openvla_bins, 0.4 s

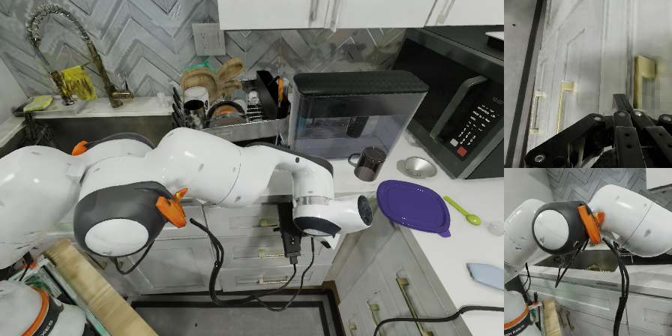R 88 208 810, -49 35 80, -13 -93 33, 0. Camera 566, 0 -71 -70

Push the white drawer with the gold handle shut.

128 133 120 128 128 128 0
